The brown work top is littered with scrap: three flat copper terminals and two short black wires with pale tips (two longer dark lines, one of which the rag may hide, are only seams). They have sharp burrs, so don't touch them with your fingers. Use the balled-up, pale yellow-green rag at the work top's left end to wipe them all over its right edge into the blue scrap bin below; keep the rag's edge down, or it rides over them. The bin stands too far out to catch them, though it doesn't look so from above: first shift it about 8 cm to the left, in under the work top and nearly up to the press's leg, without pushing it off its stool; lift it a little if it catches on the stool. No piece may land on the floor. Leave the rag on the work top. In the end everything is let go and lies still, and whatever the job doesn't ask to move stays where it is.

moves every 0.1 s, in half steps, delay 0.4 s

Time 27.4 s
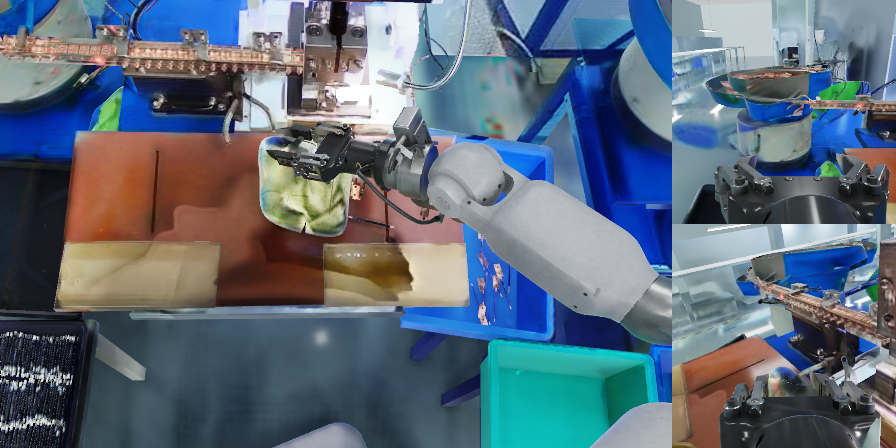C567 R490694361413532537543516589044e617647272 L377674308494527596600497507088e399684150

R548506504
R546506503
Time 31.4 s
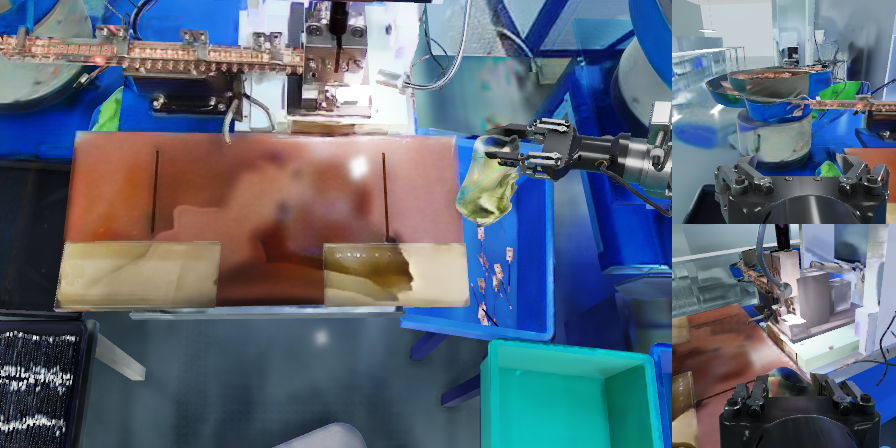C567 R569690362413535535541510591044e628624257 L377674308494527596600497507088e399684150

R442486494502504505500
R430486487502500505500
R430486487502500505500
R429484489503502508500
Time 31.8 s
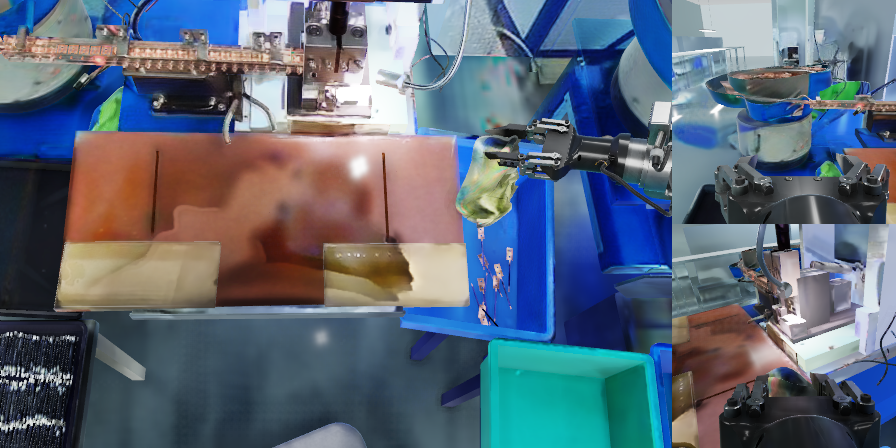C567 R569690363413535536541510591044e628624257 L377674308494527596600497507088e399684150

R434484487502502507500
R432496486500502504500
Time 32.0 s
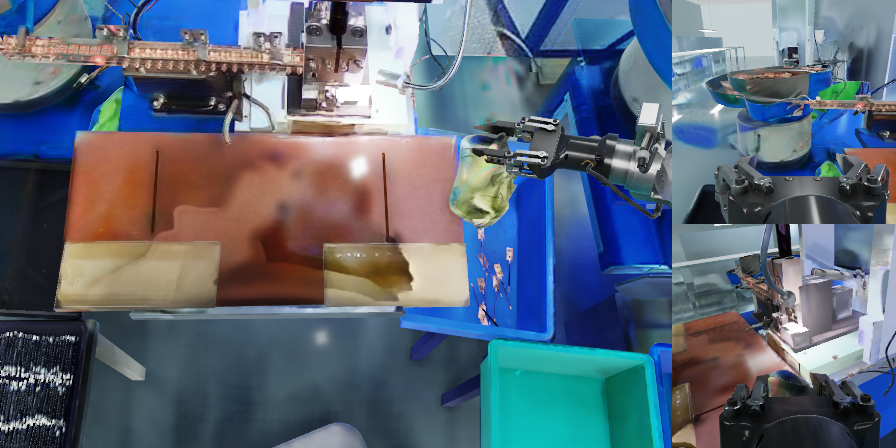C567 R563688362413533537542510590044e628622256 L377674308494527596600497507088e399684150

R428498491
R440500489501500503500
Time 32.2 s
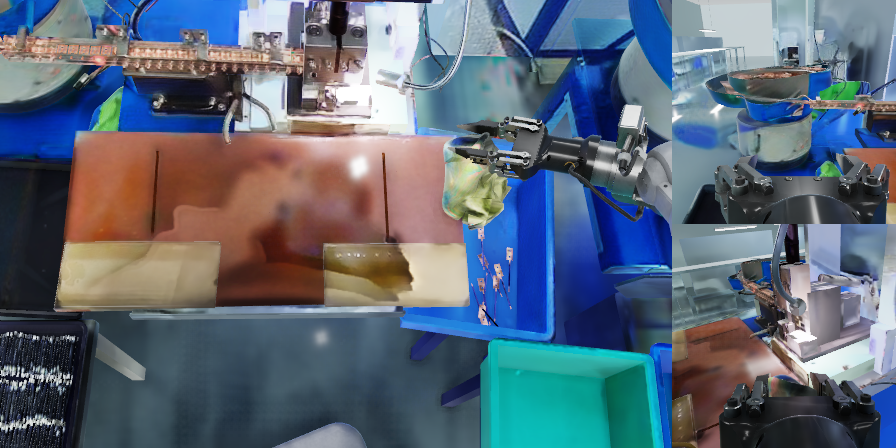C567 R556686362413530539543510590044e628621256 L377674308494527596600497507088e399684150

R438504495502500501500
R434514498499502497500
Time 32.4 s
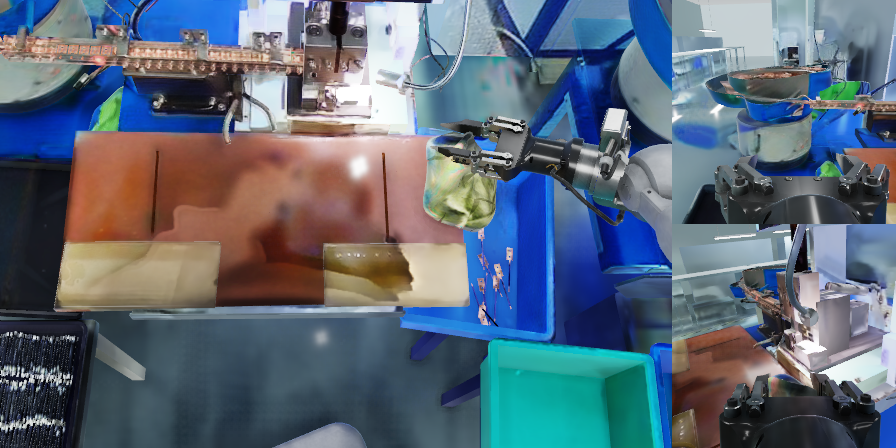C567 R549685361413528540544510589044e628620255 L377674308494527596600497507088e399684150

R444510495
R452514496499500497500
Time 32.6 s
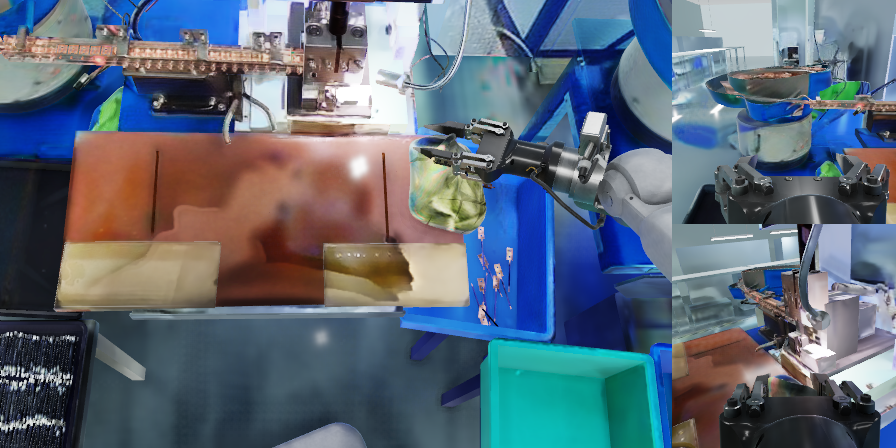C567 R543685361413527541545510589044e628620256 L377674308494527596600497507088e399684150

R456522502500502494500
R451520498500500496500
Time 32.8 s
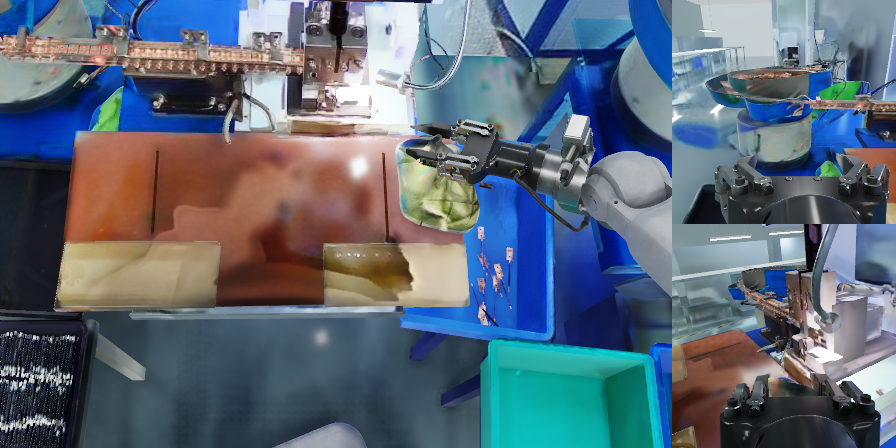C567 R537687361413528542546510588044e628622256 L377674308494527596600497507088e399684150

R472508500
R478506500499500497500
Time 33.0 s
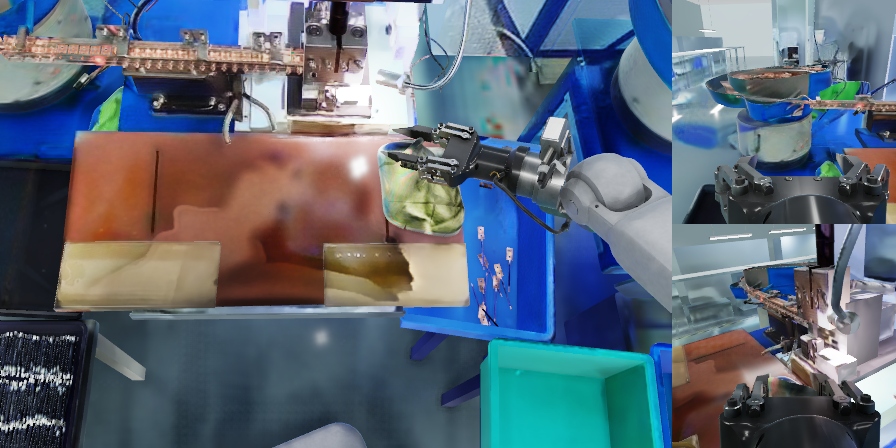C567 R532688360414529542546510588044e628624257 L377674308494527596600497507088e399684150

R480510503
R474510500
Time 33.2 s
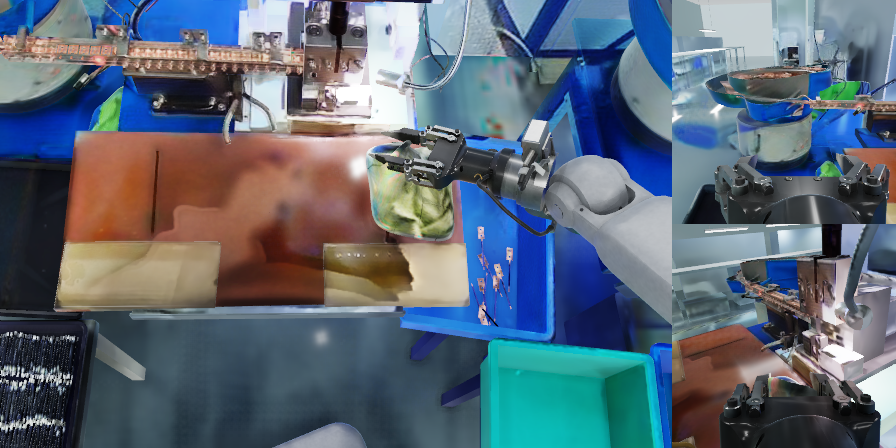C567 R527691361415531542547509588044e627626258 L377674308494527596600497507088e399684150

R480510501499500497500
R485508500
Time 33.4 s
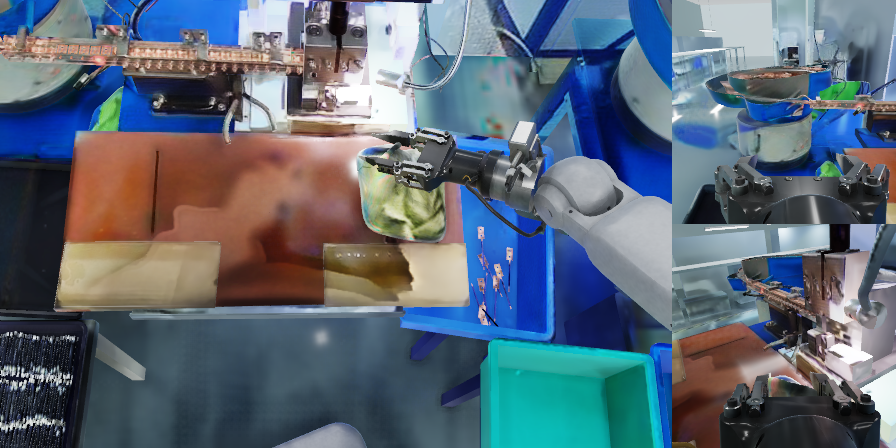C567 R525692360415532542547510588044e627627259 L377674308494527596600497507088e399684150

R485504500
R486506499501500498500
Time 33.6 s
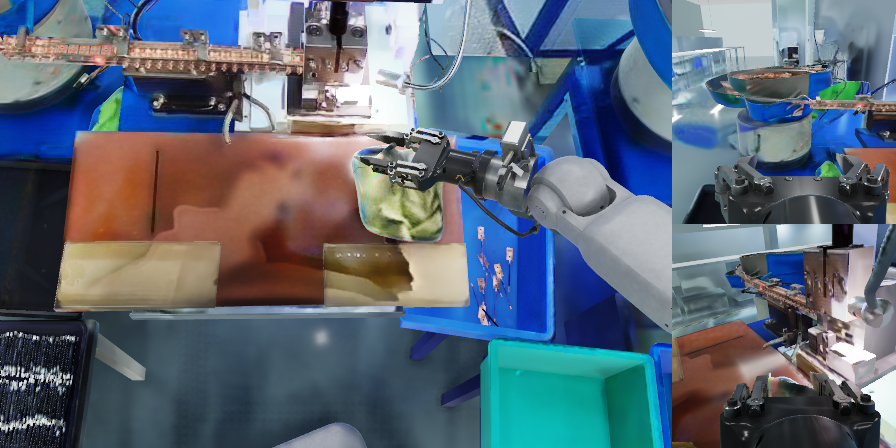C567 R523694361415532542547509588044e627629260 L377674308494527596600497507088e399684150

R485506500
R487504499499500497500
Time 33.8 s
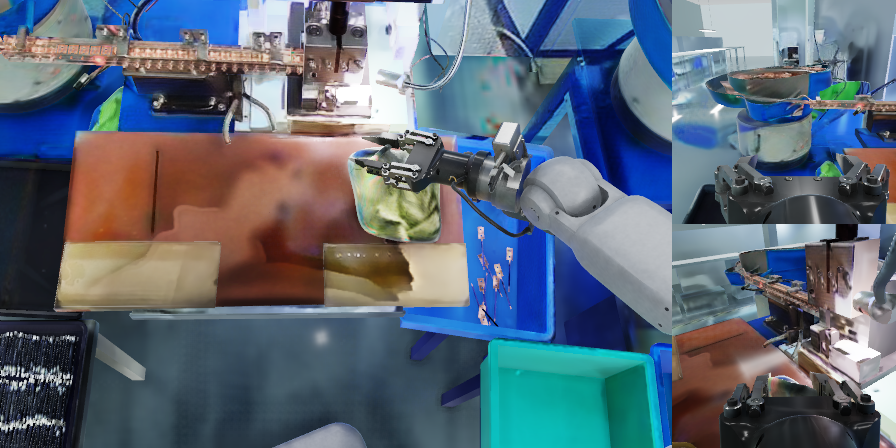C567 R522695361416533542548510587044e626630260 L377674308494527596600497507088e399684150

R494502500
hold
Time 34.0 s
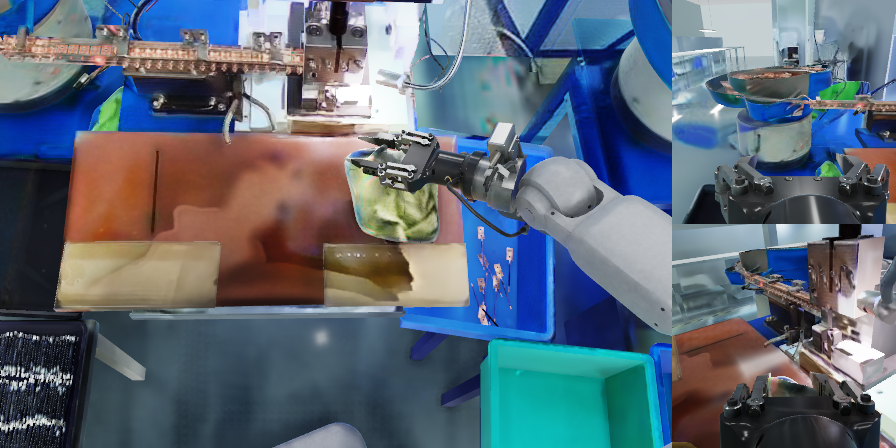C567 R520696361416533542548509587044e626631261 L377674308494527596600497507088e399684150

hold
hold
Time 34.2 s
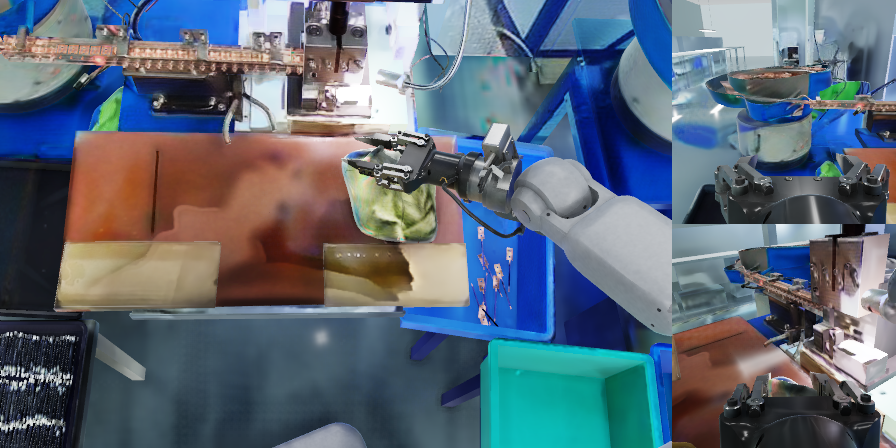C567 R519696361416534542548509587044e626631261 L377674308494527596600497507088e399684150

hold
hold
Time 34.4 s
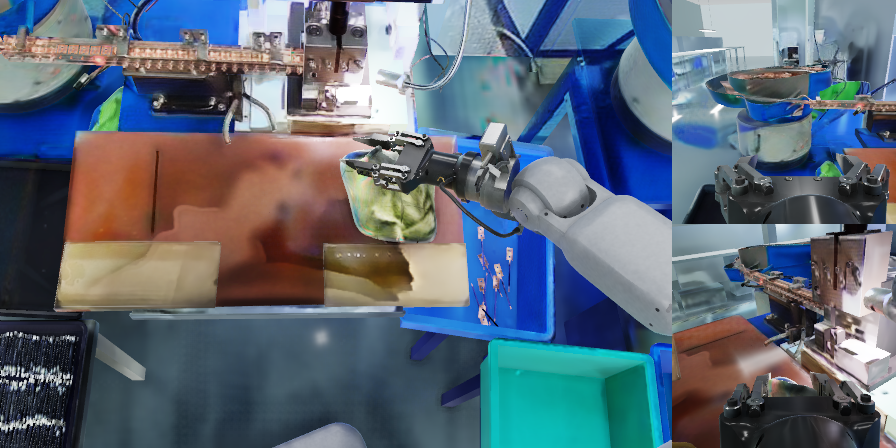C567 R518697361416535542548509587044e626632261 L377674308494527596600497507088e399684150

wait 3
R498500499500500500518
R498500499500500500518
R500500500500500500514
hold
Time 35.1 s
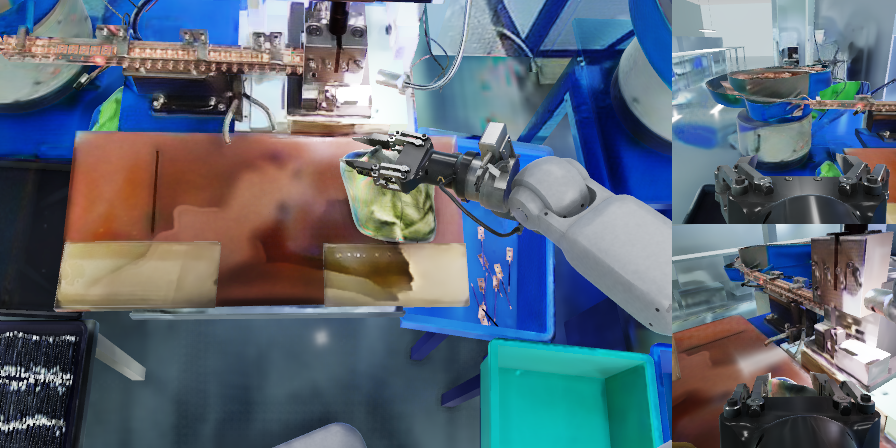C567 R518696361416535542548509587044e626632261 L377674308494527596600497507088e399684150

hold
hold
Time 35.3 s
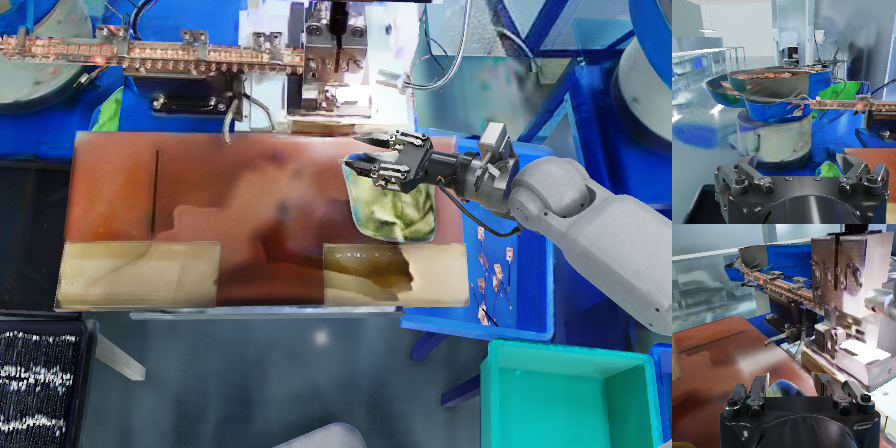C567 R518696361416535542548509587053e626632261 L377674308494527596600497507088e399684150

hold
R529470486
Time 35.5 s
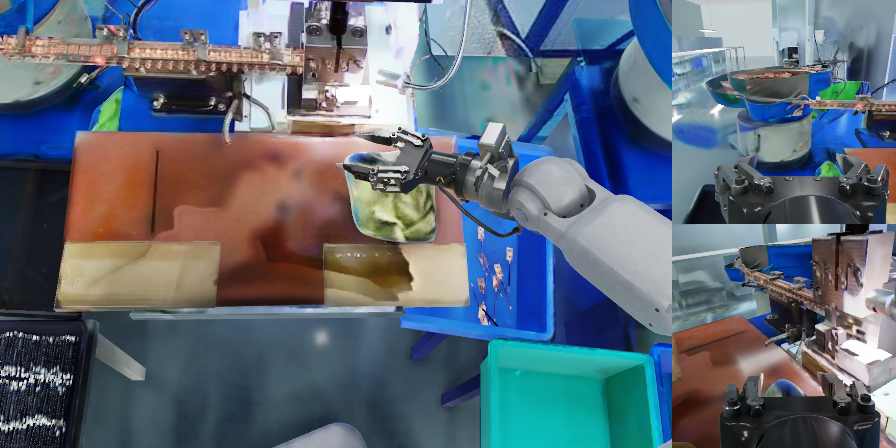C567 R518696361416535542548509587061e626632261 L377674308494527596600497507088e399684150

R557440471
R572428466
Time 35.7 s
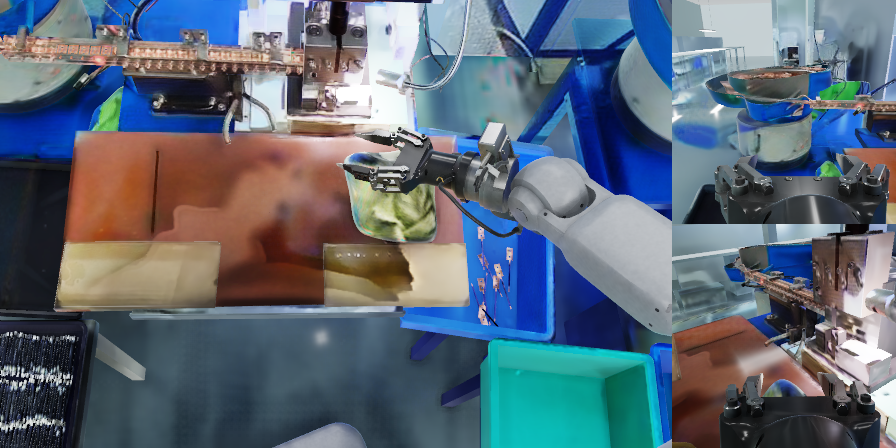C567 R518696361416535542548509587061e626632261 L377674308494527596600497507088e399684150

R565430461
R537464476
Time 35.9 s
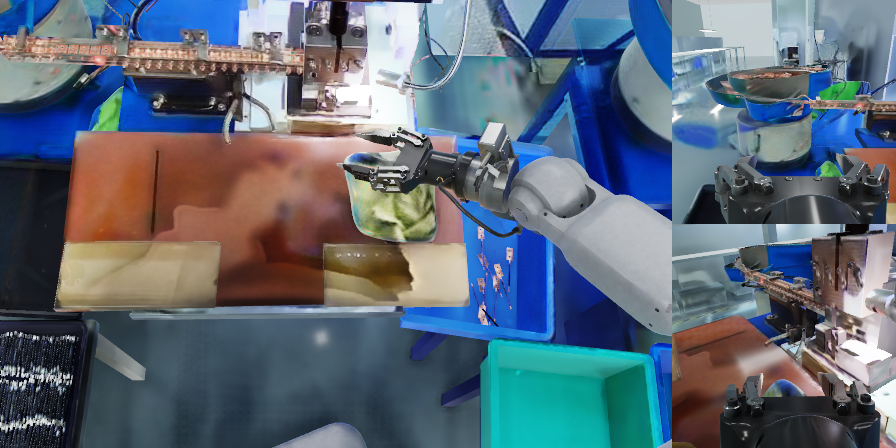C567 R519695360416535542548509587061e626630260 L377674308494527596600497507088e399684150

R510494491
R496504494
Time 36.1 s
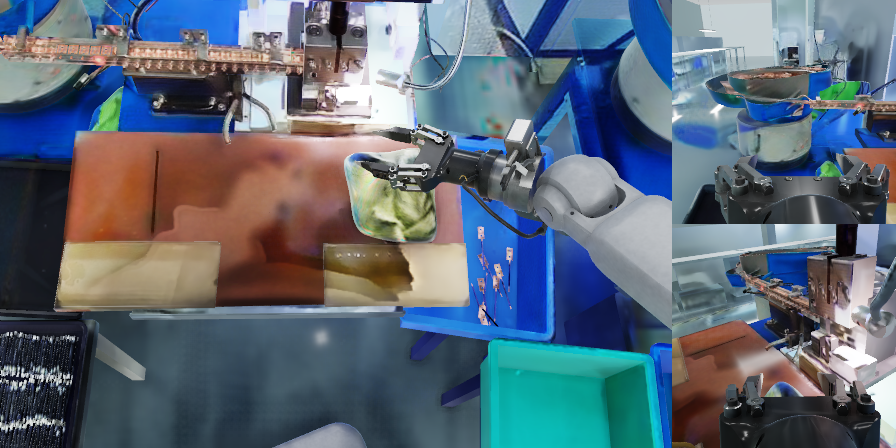C567 R526688358416534543548509587061e628622256 L377674308494527596600497507088e399684150

R500504496
R499504497
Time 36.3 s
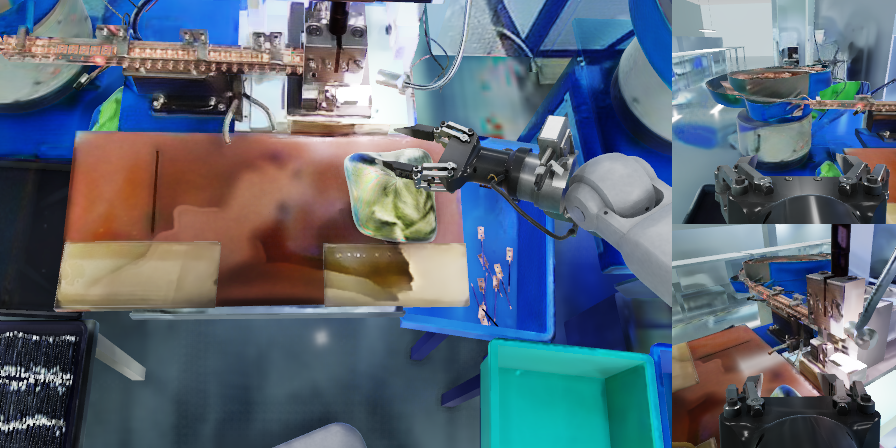C567 R532681355416535543548509587061e629614252 L377674308494527596600497507088e399684150

R499504497
hold
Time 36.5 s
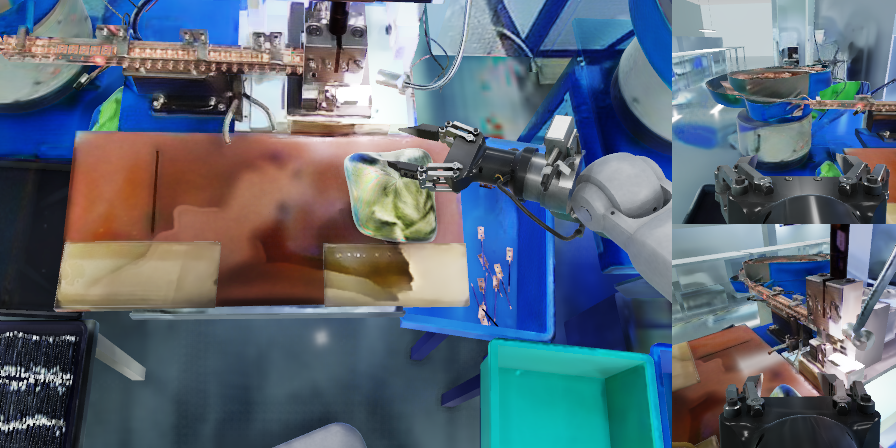C567 R532681354416535543548508587061e629613251 L377674308494527596600497507088e399684150

hold
hold
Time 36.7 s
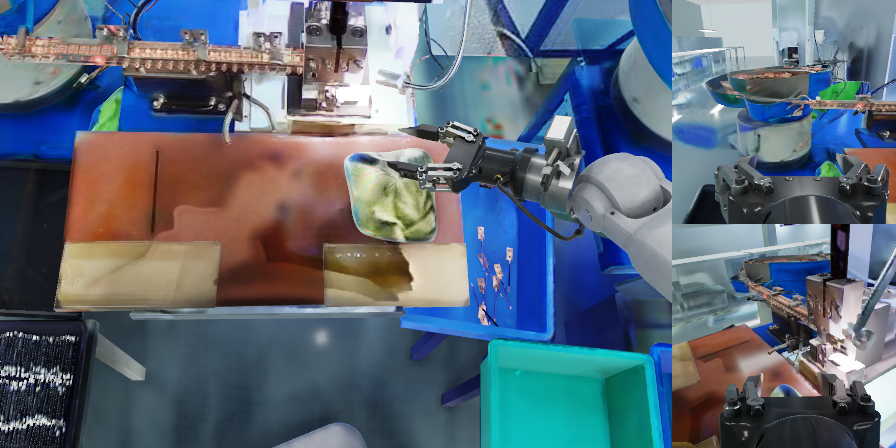C567 R532681354416535543548509587061e629613251 L377674308494527596600497507088e399684150

hold
hold
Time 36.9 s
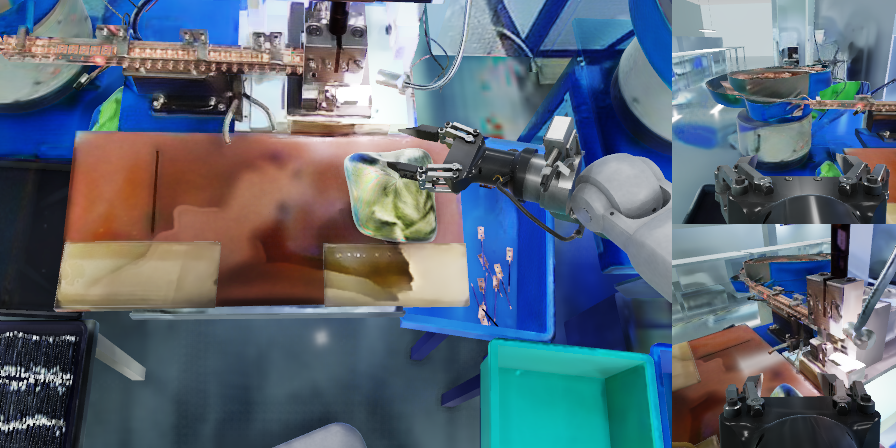C567 R532681354416535543548509587061e629613251 L377674308494527596600497507088e399684150

hold
hold
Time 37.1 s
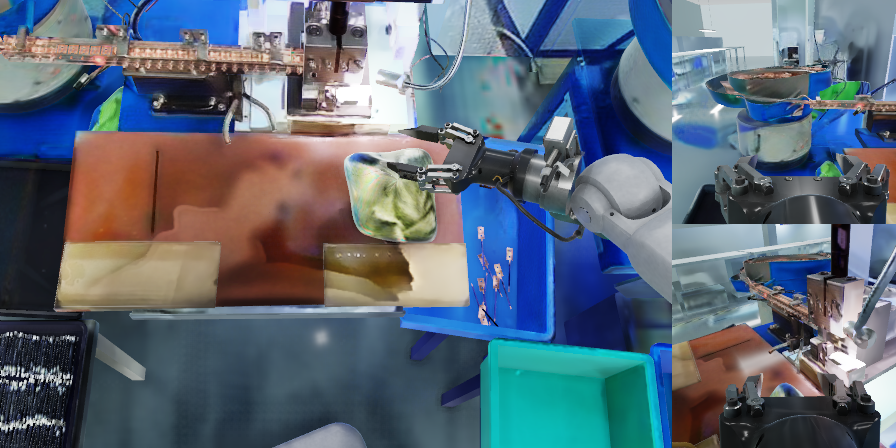C567 R532681354416535542548509587061e629613251 L377674308494527596600497507088e399684150

hold
hold
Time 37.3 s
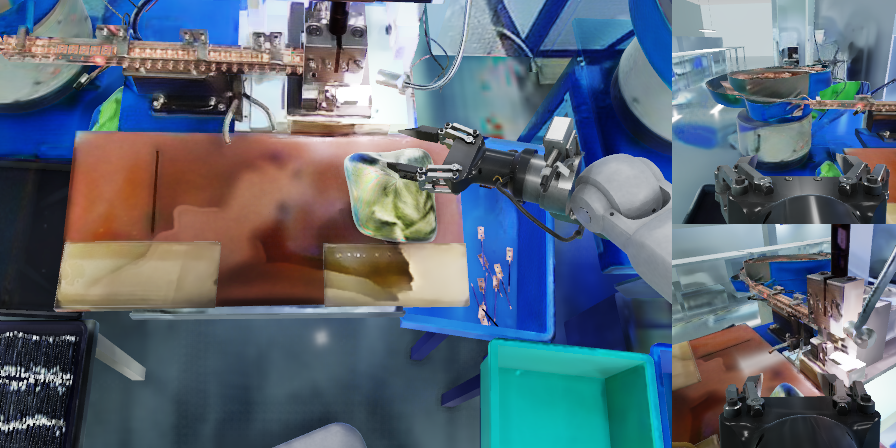C567 R532681354416535542548509587061e629613251 L377674308494527596600497507088e399684150

hold
hold
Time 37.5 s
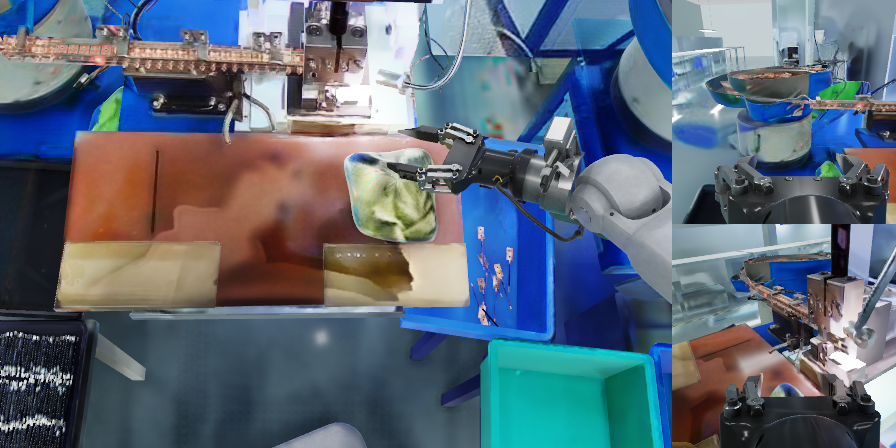C567 R532681354416535542548509587061e629613251 L377674308494527596600497507088e399684150

hold
hold
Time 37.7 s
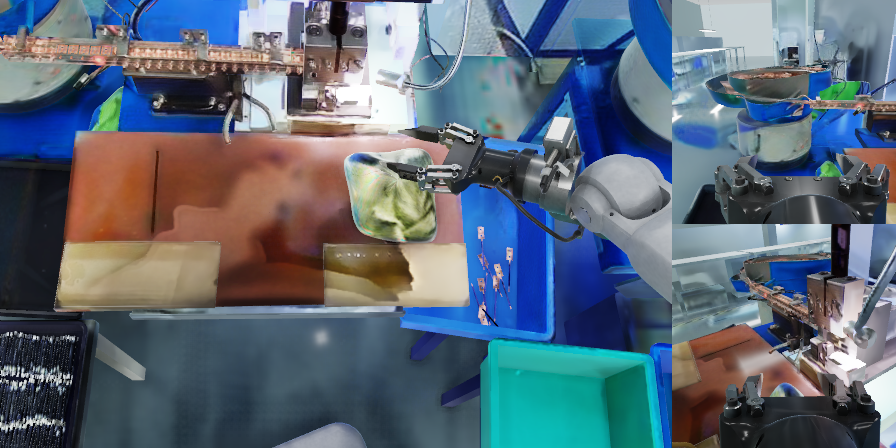C567 R532681354416535542548509587061e629613251 L377674308494527596600497507088e399684150

done
